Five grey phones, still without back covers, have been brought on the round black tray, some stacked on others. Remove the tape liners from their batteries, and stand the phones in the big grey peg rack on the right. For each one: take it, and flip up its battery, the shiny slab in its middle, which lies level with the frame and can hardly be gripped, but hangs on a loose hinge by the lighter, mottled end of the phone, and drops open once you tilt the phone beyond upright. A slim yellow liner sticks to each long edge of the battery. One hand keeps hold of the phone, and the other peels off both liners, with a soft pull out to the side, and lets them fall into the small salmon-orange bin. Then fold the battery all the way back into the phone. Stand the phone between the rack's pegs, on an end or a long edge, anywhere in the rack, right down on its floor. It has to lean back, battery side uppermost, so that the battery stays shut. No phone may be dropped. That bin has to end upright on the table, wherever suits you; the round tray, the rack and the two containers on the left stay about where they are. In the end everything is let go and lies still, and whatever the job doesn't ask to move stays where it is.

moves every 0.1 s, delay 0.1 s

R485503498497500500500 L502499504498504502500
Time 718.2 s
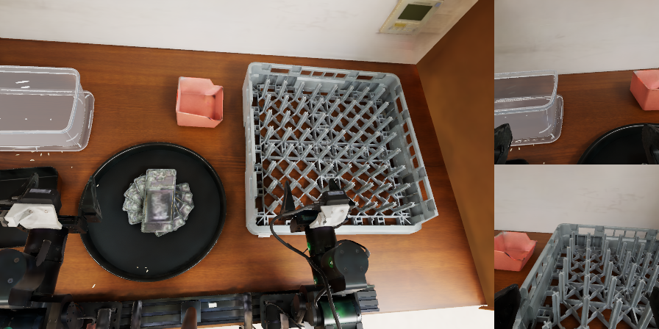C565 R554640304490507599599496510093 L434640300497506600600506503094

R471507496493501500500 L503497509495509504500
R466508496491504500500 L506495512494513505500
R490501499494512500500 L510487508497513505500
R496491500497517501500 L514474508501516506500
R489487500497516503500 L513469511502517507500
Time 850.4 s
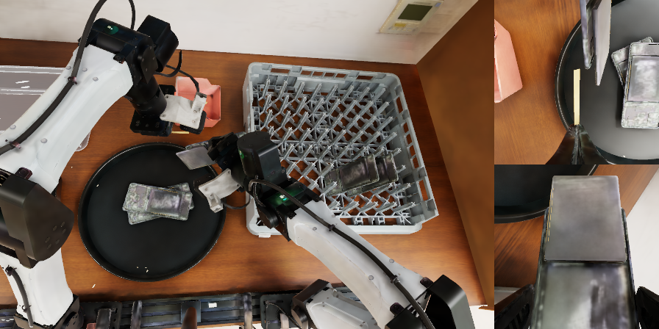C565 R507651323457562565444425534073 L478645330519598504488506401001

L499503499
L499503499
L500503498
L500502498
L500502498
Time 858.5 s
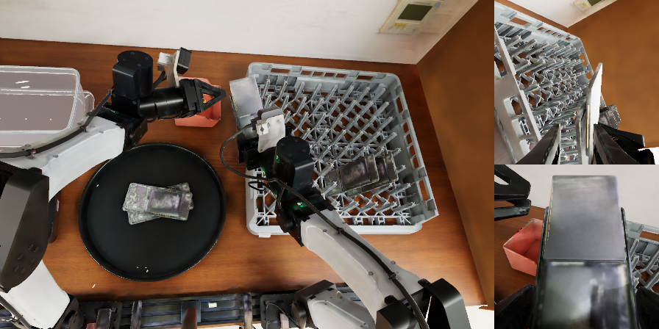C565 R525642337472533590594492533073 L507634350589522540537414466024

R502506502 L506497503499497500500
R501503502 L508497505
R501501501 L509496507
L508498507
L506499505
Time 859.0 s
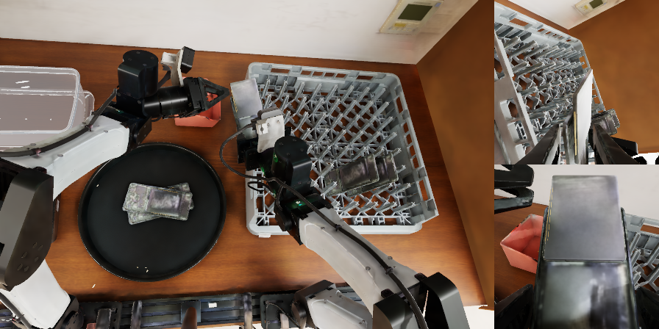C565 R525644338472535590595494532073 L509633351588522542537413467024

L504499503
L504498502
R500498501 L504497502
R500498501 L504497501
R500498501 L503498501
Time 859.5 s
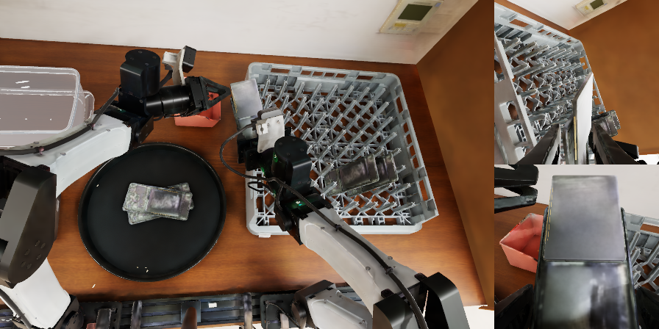C565 R525644338473535589595494531073 L509633352588522542538413468024

R500498501 L502499501
R500498501 L501498501
R500498501
R499498501
R499498501
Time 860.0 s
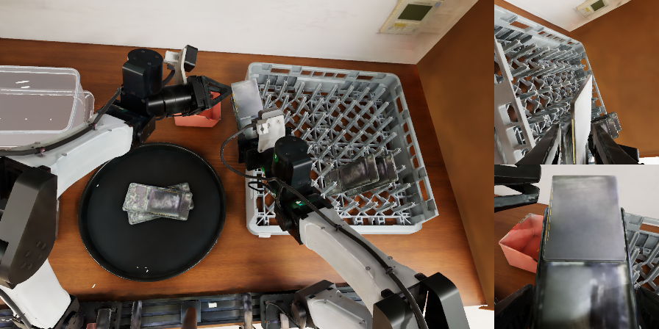C565 R525644338473535589595494531073 L510633352587523543538413468024

R499498501
R499498501
R499498501
R499498501
R499498501
R499498501
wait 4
L501499501
L502498503
L504499503
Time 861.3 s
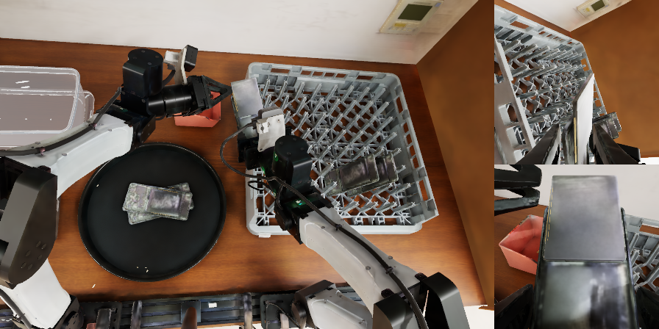C565 R525643338473535590595494531073 L510633352587523543538413468024

L504502503
L504506503
L504508504
L504507504
L503507504
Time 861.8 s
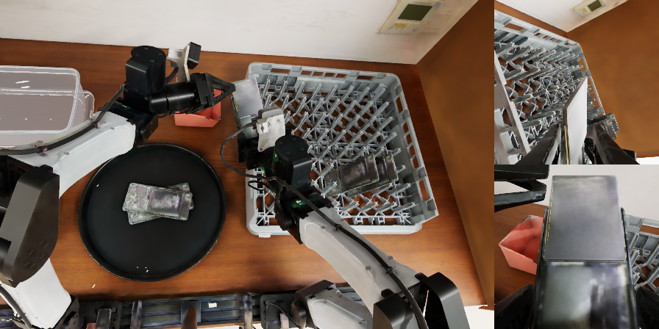C565 R525643338473535590595494531073 L512632353588522542538413467024

L502506504
L500506503
L500506503
L500506503
L500505503
L500504502
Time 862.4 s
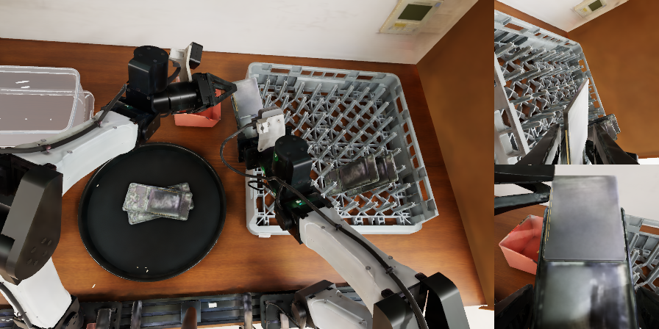C565 R525643338473535590595494531073 L512632354588522543538413467024

L500502501
hold
hold
L500501500500500500476
L500501500500500500475
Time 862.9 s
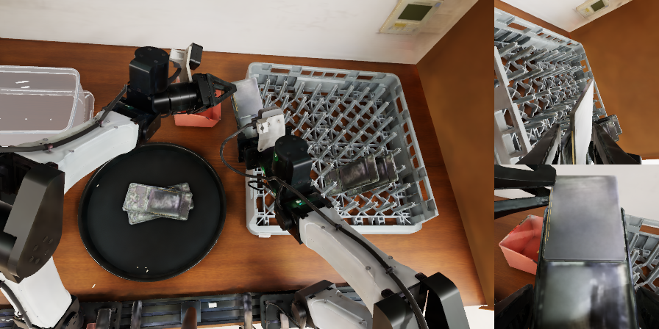C565 R525643338473535590595494531073 L512633354587523543538413468016

L500500500500500500493
hold
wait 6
L498500498500498498499
L495500498500495497499
L492502496500491496499
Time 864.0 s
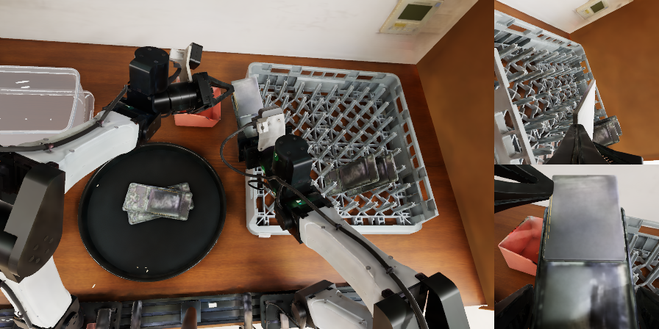C565 R525643338473534590595494531073 L512633354587521544538414467001

R500504498 L488507494498488495499
R501504498 L485507493497486495499
R501502498 L483504492496484495499
R500501498 L480504492496484495499
R502501498 L478504492497483495499
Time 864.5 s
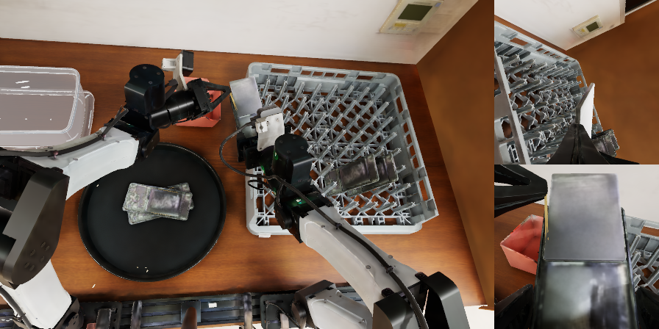C565 R524643338472535589594493533073 L510633353583513555535412469001

R503502499 L476504492497484495499
R505501499 L477504493497486496499
R505500500501503500490 L478502494497487496499
R503500500 L483499496499490497499
L484497495499492497499
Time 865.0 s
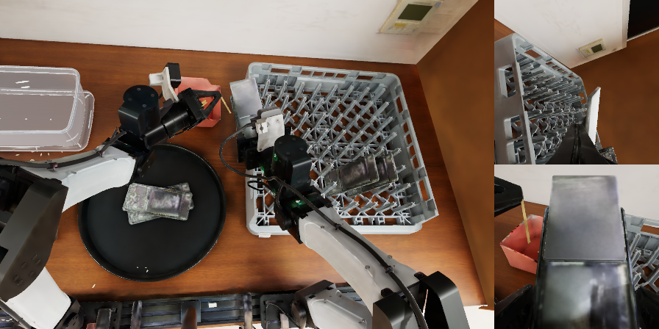C565 R525644338473535590595494531073 L505635352574510566534409476001

L485497493500492497499
L484498492499492497499
L483499492499492498499
L486498492499493498499
L489497493500495499499
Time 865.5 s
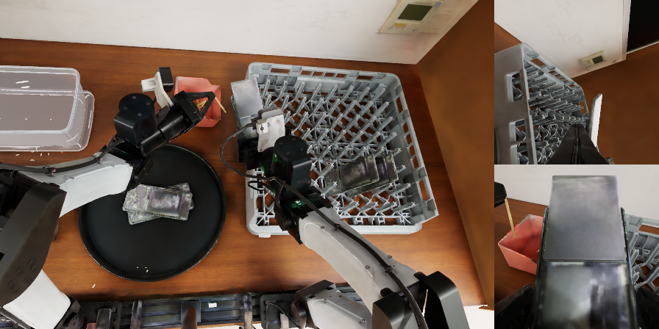C565 R525644338473535590595494531073 L501635351570508571533408478001

L491497494500496499499
L493497494
L493498493
L494498493
L495497495
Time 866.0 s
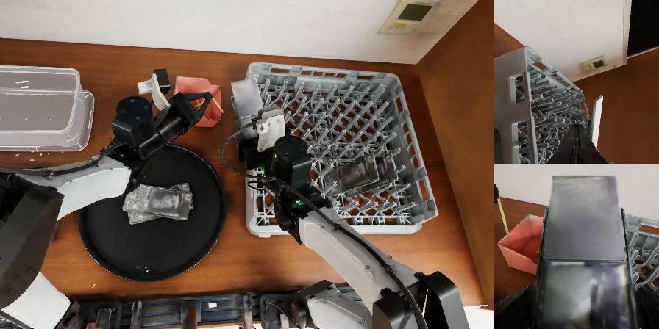C565 R525644338473535590595494531073 L500635350568508573533408479001

L497498497
L499500499
hold
hold
hold
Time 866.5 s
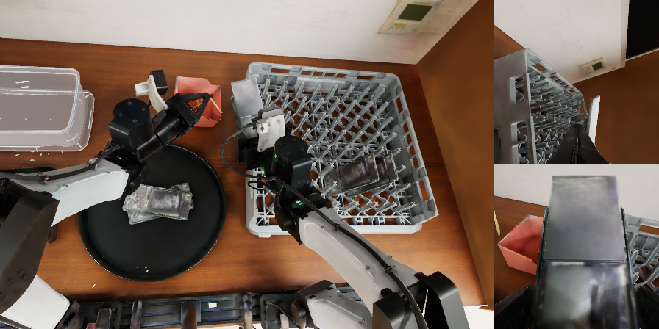C565 R525643338473535590595494531073 L499634350567507574533408479001

R505490494507502497490 L497511510498503506499
R510479488515504495490 L495521520497506511499
R515471484520507492490 L495525530498508515499
R518471484520509490490 L493523538501510516499
R518475483519510488490 L494527537500511517499
R518476484519510488490 L495528535501512517499
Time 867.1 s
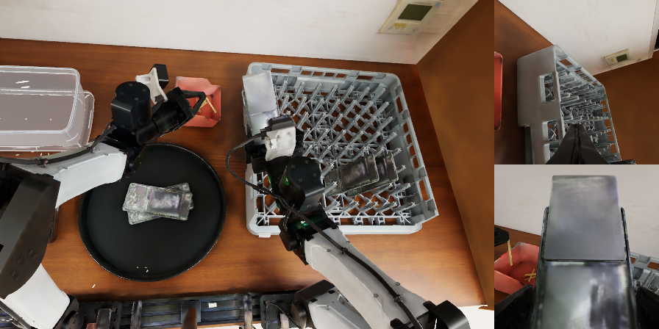C565 R530632333479511597596483523073 L496644357568524569545412487001

R518476484519511488490 L496527535502513517499
R517477484518511487490 L495527536502513517499
R511489490510508490490 L496517526504510512499
R510492491508507490490 L495515525504510511499
R509491491509506491490 L496516523502509511499
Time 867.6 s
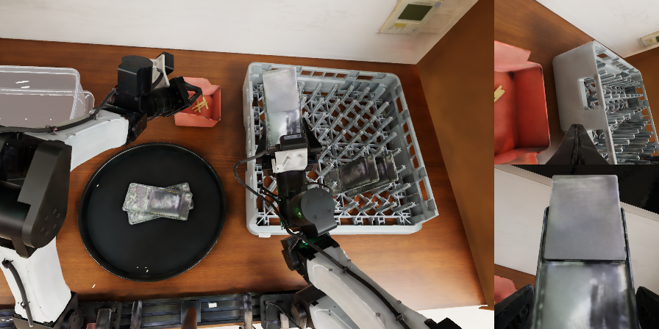C565 R537620327490485598595470505073 L494655367569541560560421486001

R509488491510506492490 L495518526502509510499
R506494495506505494490 L495515520503507507499
R505497497504504494490 L495513518503506506499
R505498497504504495490 L496512516502506506499
R504499498503504496490 L495512517501505505499
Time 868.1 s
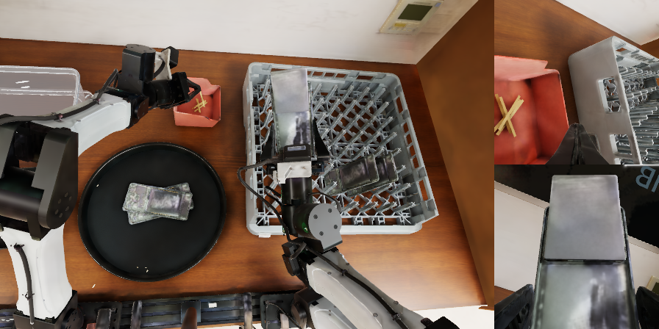C565 R539613323493470595593464496073 L493659373568550554567428483001

R503502499502503496490 L495513516501505504499
R503505501500503496490 L494513515501504504499
R503505501500503496490 L495513514501504504499
R503503501501503496490 L495512514501504504499
R503503501501503496490 L495512515501504503499
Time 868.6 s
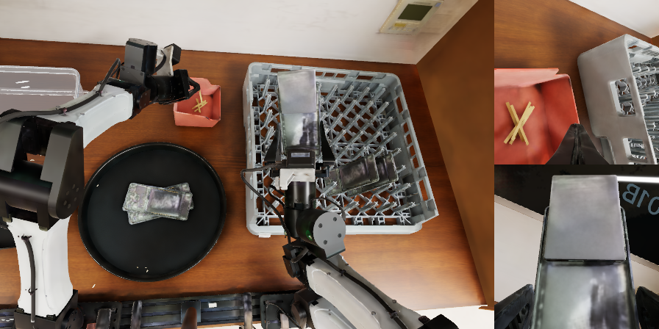C565 R541610321495462593592462490073 L492662376567554551570431481001

R501506503499502497490 L495510513501503502499
R499509504497501497490 L495509510501503501499
R499509505497501498490 L496508508
R499509505497500499490 L496508508
R499509505497500499490 L496508507
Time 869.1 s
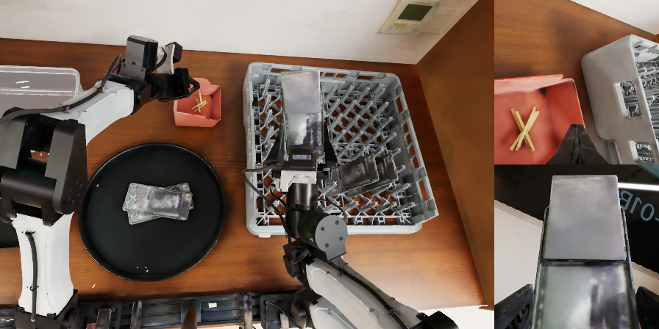C565 R542609320496460591591461487073 L492663377566555551572433479001

R499509504496500499490 L496508507
R498507503 L496508505
R499504502 L498504503
R499502501
R499502501 L502498500
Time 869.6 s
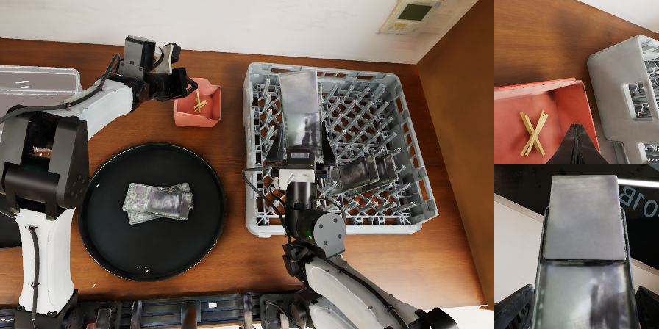C565 R542610321496462592591459487073 L490665379567555550571433478001

hold
hold
hold
hold
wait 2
L500500500500499500524
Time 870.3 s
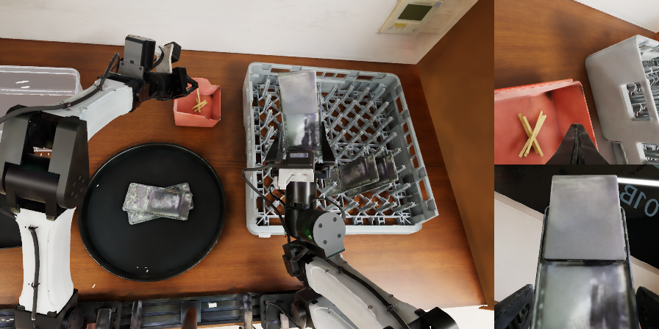C565 R542611321496463593590459488073 L491665379567555549571433478001

L500500500500499500524
R500499500501509478490 L500500499500499500516
R500499500502518457490
R500499500502525441490 L492488496503505504500
R500499500502528435490 L484475493505510507500
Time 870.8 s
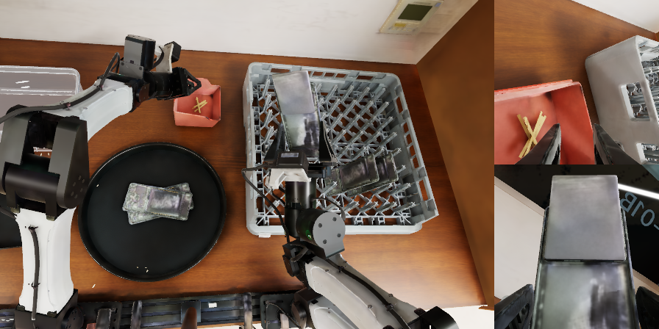C565 R542611321496463593578441480073 L490665379567555549571433478024

R500497499502523446490 L484468495508511507500
R500497499502523445490 L481448501516513506500
R501497499503525442490 L480439497518516507500
R501495498503521450490 L485440497518515505500
R505496497503514466490 L482438494521517506500
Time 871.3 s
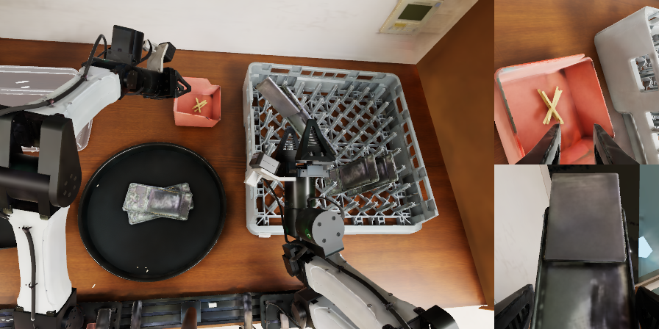C565 R542612322495464593514408465073 L483663375567563539574440470024

R509496496502508482490 L479442485520519507500
R508495495502504491490 L483452487518516506500
R507494495503501495490 L481454485520516506500
R507494496503500497490 L479458477519517507500
R506496497 L481462477517515506500
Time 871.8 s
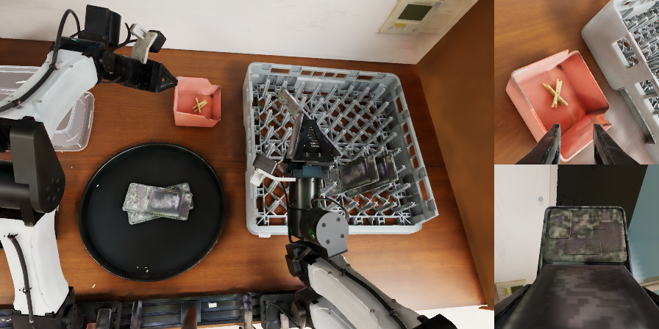C565 R545612321497464593490407463073 L476652369568565535572452449024

R502496497502491517490 L478465474517516506500
R499496497501482537490 L477474467514518507500
R498497497501481540490 L480481469512516506500
R503500497495488527490 L479480470514517507500
R507503497488495513490 L478479466514518508500
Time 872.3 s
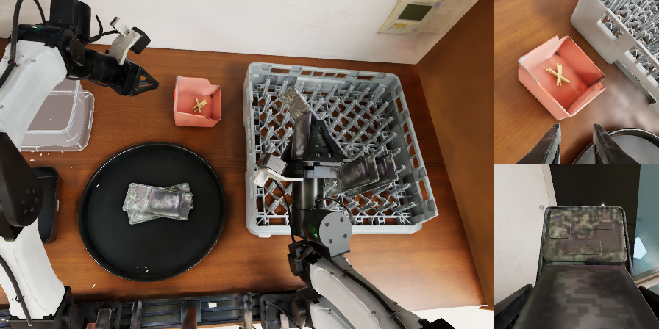C565 R546613322497466594518407467073 L467644360568566531565466432024

R508495495492498506490 L481479470513516506500
R509483495496499503490 L479477470515517507500
R508483498493500500490 L477479466515518507500
R506482498495500499490 L481481470513516506500
R506476498497500499490 L479480470515517507500
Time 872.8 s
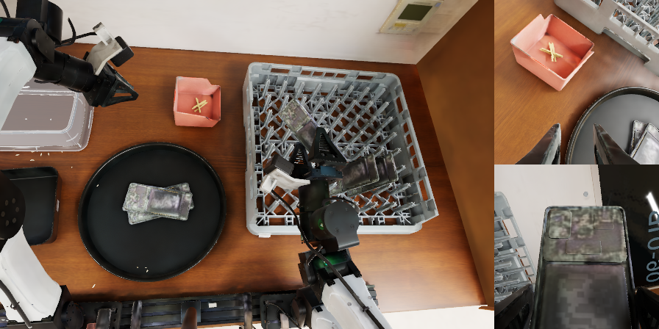C565 R550622321498492600520402493073 L458639349566570525554479418024

R508479500494500498490 L478481466514518508500
R507480500495500498490 L481482471513515507500
R506478500496500497490 L478481471515516508500
R506480500493500496490 L477483467514517509500
R506480500495500496490 L479486470512515508500
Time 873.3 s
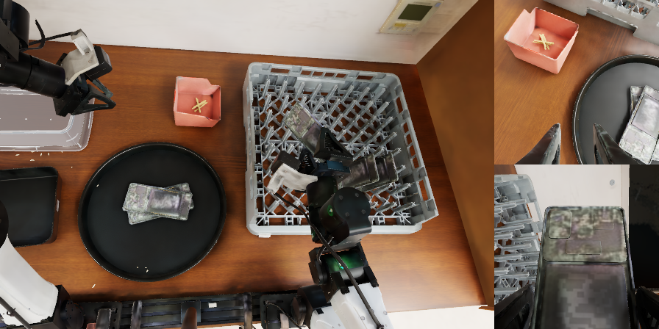C565 R553625321500512599516402512073 L449634339565573522539493408024

R507480500494500495490 L487489481511511506500
R509483501490501494490 L495493488507507503500
R511486502487501493490 L499496490503504501500
R511486503487501493490 L500496491
R511488503486501492490 L499496491
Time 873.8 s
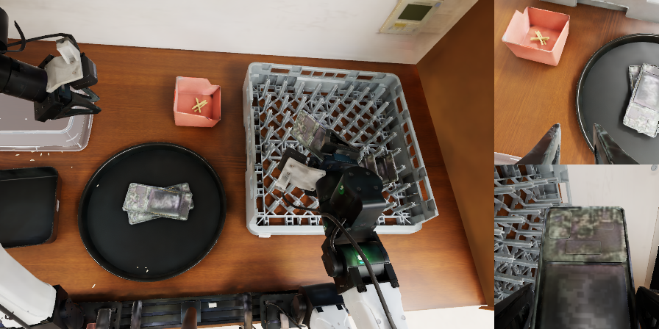C565 R558627320505535593509407535073 L445632335563575522529504404024

R511489504485501492490 L499496491
R513489505486501492490 L500496493
R514490505486501492490 L500496496
R515491504485502491490 L501498497
R515491505485502491490
